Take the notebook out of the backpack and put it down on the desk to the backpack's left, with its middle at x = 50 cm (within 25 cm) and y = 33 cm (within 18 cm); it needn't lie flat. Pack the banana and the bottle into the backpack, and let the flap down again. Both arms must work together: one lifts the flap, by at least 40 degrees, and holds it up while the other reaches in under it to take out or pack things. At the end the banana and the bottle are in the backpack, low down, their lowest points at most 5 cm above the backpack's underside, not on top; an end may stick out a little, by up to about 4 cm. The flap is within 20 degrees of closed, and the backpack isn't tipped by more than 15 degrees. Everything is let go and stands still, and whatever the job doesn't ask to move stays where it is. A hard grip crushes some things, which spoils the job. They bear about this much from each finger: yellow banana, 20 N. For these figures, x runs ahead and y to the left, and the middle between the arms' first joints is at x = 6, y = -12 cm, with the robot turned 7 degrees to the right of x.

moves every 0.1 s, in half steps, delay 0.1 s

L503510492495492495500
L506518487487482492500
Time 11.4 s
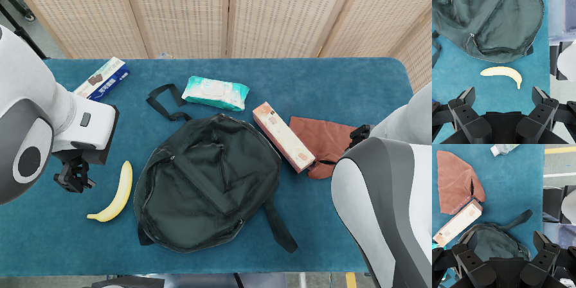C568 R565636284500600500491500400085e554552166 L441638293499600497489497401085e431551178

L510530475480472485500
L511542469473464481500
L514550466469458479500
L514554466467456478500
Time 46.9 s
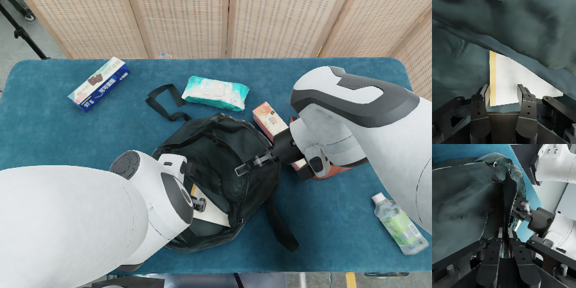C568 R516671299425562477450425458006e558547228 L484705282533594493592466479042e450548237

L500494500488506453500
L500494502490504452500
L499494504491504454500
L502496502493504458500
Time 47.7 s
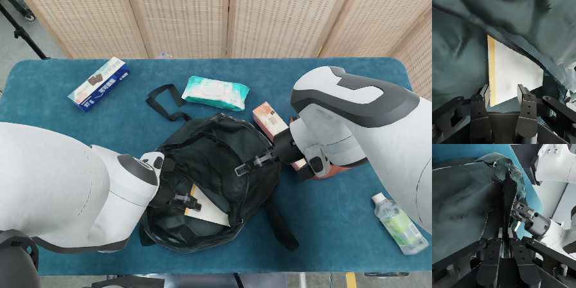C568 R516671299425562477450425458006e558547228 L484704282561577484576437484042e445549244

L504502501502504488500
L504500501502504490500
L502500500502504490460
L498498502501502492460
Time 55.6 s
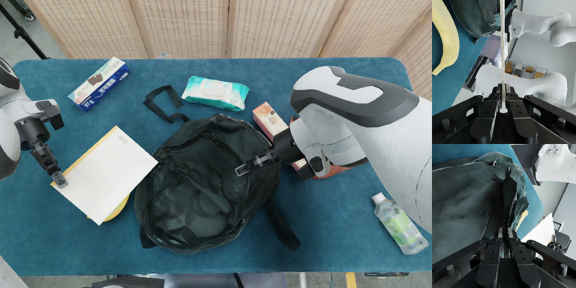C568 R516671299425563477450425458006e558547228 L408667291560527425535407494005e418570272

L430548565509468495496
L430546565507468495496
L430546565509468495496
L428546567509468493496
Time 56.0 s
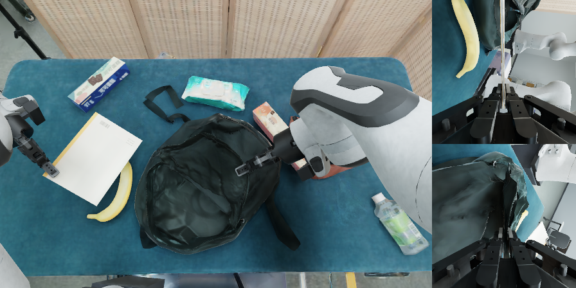C568 R516671299425563477450425458006e558547228 L398673299572530437535406495005e410577276

L430544565509470493496
L435556560511472498496
L440570555512476502496
L449576548512480504496
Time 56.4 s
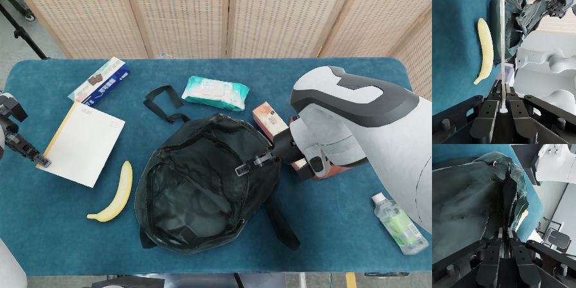C568 R516671299425563477450425458006e558547228 L388679307581532451534406494005e402585278

L465592537512488510496
L479604529516494515496
L490588521514496514496
L497576516512498514496
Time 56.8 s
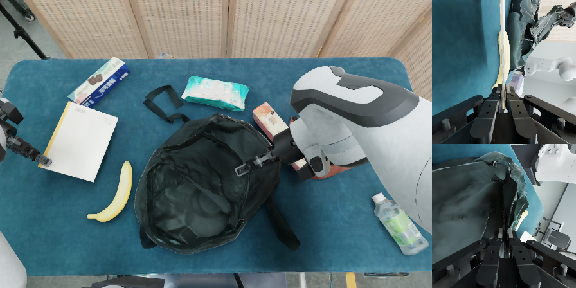C568 R516671299425563477450425458006e558547228 L384691310581539456538408490005e398591280

L500568512511498516496
L503564509515498519496
L505560505517498519496
L506556503517498519495
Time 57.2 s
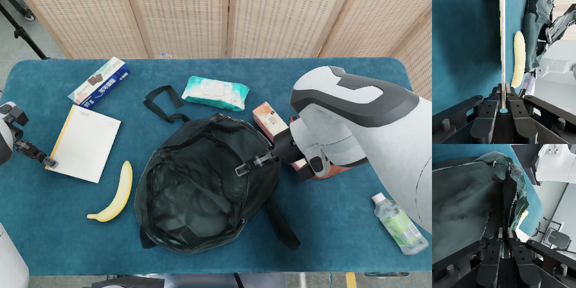C568 R516671299425563477450425458006e558547228 L383697311579544457542410485005e399592280

L506562503516496523495
L506562503513496520495
L506558503509496518494
L506554503507496517494
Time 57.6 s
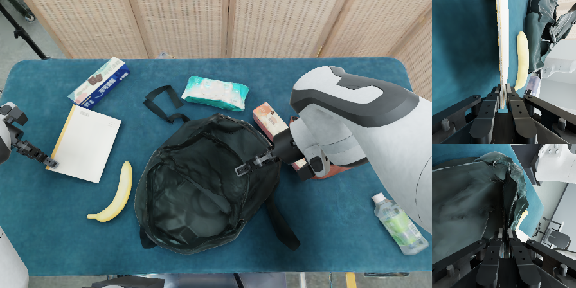C568 R516671299425562477450425458006e558547228 L383699311578548459544412482006e400590280

L504554503506496515494
L504554503506496515524
L504554503506496515524
L506552503506496515522
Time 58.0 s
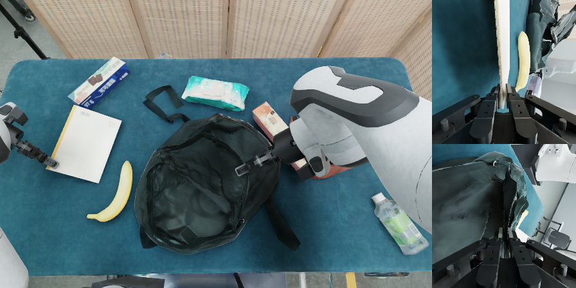C568 R516671299425562477450425458006e558547228 L383701311576551460547414480017e401589280

L508532499503496509513
L504516501503496505500
L498504502
L494496501
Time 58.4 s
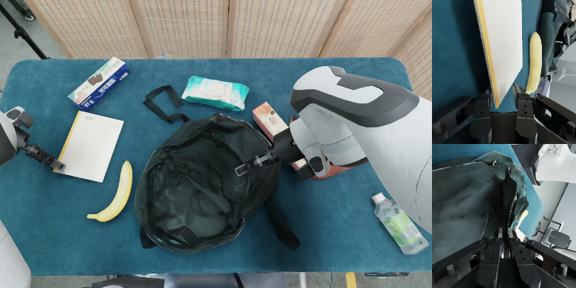C568 R516671299425562477450425458006e558547228 L385706311575554461550416480030e402589281

L494496501
L494496501
L494496501
L494496501
L494496501
L480494509505500509500
L467492515507500517500
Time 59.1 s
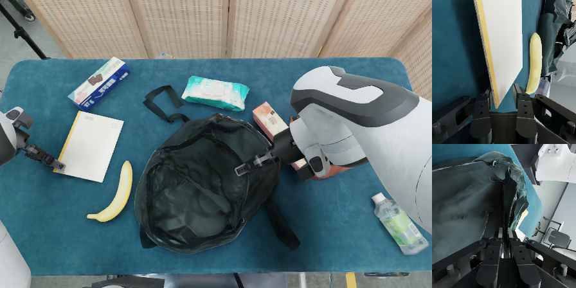C568 R516671299425562477450425458006e558547228 L384706311575554462550416480030e402589280

L454488521512502526500
L450484522513502531500
L459454517513504529500
L470424509512504524500
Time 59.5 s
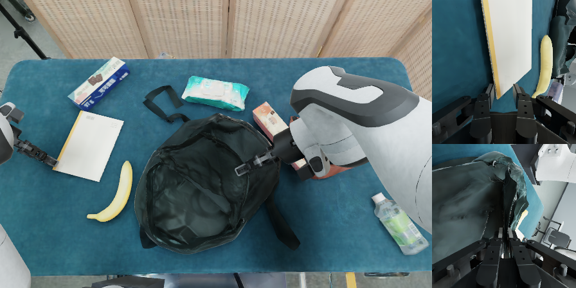C568 R516671299425562477450425458006e558547228 L376705316567567468562426474030e404584278

L481394503513504520500
L486376498513504520500
L495404491510504514500
L504440487503502509500
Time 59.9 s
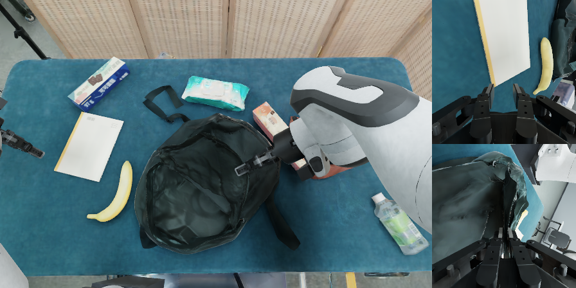C568 R516671299425562477450425458006e558547228 L372690319560576474568435467030e408575273

L511476484
L511500484493502503500
L509506485491502503500
L506504489491504503500
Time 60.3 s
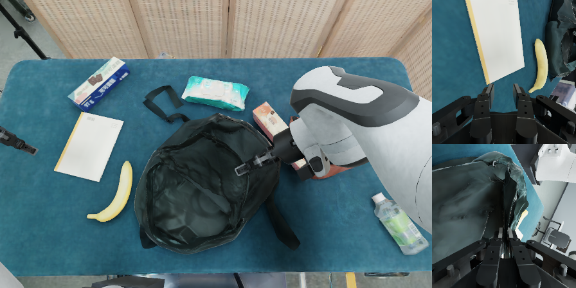C568 R516671299425562477450425458006e558547228 L373687317559577475569436466030e410570270

L503500494493502503500
hold
L498496502
L497496504
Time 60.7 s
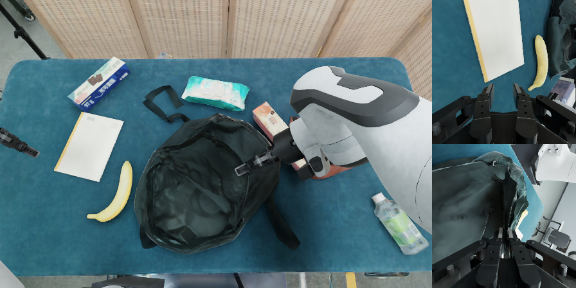C568 R516671299425562477450425458006e558547228 L373688316558577472569436467030e410570270

L497496504
L497496504
L497496504
L497496504
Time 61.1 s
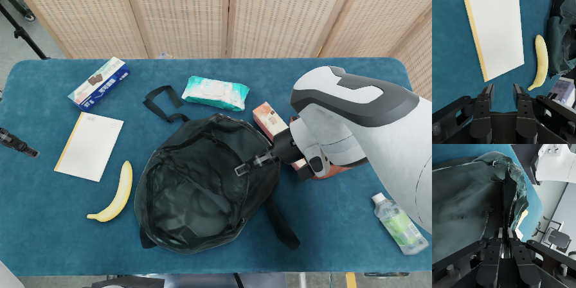C568 R516671299425562477450425458006e558547228 L373688316558577472570436468030e410570270

L497498504
hold
hold
hold
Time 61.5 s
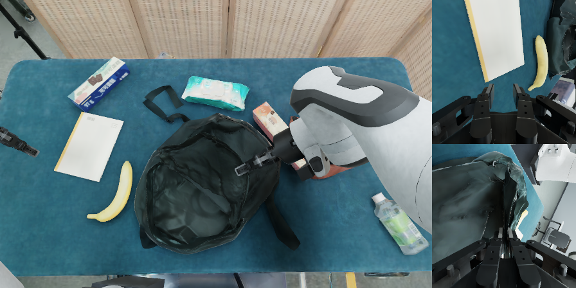C568 R516671299425562477450424458006e558547228 L373687317558577472570436467030e410570270

hold
hold
hold
hold
L528494489503498507532
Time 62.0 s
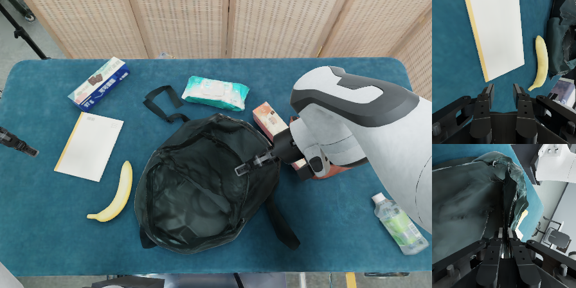C568 R516671299425562477450424458006e558547228 L373687317558577473570436468030e410569269

L555490477506496515532
L562488472507496517529
L582482461509494522520
L591478452510492524511
